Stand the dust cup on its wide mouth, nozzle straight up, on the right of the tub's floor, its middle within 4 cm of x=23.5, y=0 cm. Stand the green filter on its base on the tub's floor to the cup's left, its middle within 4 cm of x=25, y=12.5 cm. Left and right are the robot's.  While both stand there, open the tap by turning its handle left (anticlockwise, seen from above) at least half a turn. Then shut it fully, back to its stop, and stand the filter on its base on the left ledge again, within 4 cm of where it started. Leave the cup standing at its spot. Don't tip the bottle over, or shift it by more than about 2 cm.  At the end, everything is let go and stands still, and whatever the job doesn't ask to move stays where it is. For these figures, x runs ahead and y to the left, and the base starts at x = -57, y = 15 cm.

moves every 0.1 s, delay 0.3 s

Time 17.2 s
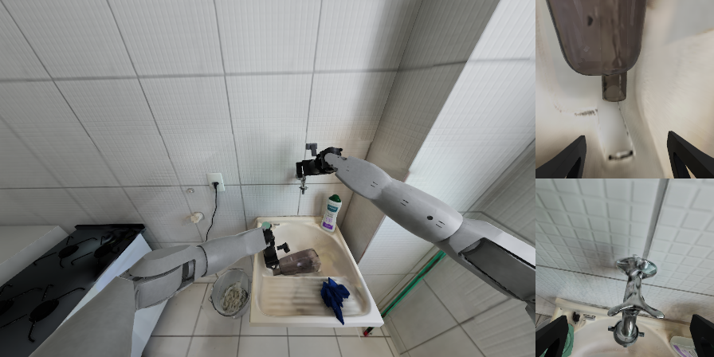C532 R542589408486562577598500517090e624592296 L502709364518598493518490402062e424610297 E500531

L502509498
L502507499
L501506500e505509494
L501507499e505509494
L502509497
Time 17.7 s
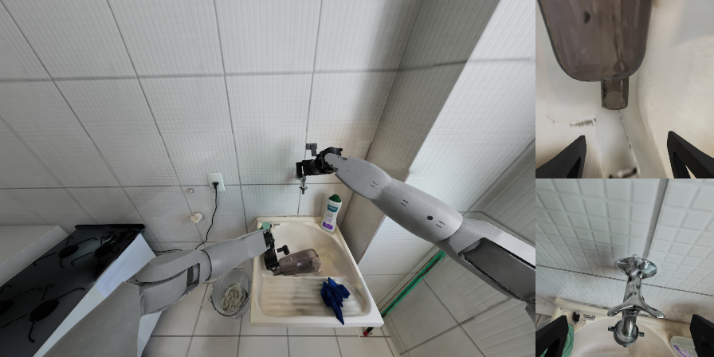C532 R542589408486562577598500517090e624592296 L501715364518598492518489402062e427613296 E500531

L502507496
L501503498
hold
hold
hold
